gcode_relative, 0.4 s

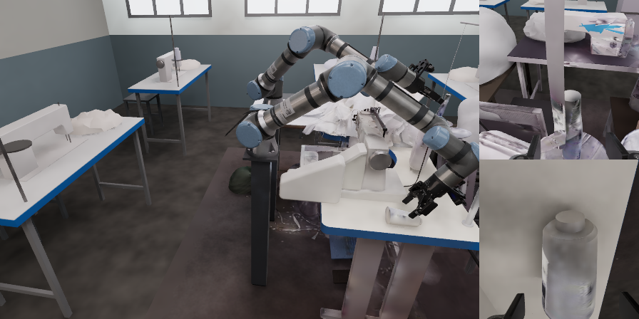R 589 -578 71, -52 1 -85, -3 -100 0, 87. L 752 -170 384, 84 13 -52, 17 -99 3, 65. Camera 144 -1607 812, -17 86 -48, 98 18 -2

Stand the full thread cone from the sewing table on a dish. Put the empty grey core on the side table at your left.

T1 G91 G1 X0.0 Y-0.1 Z-11.4 A0.0 B0.0 C0.0 S87.6
T2 G91 G1 X9.2 Y1.5 Z-5.3 A-0.5 B0.4 C0.0 S65.3
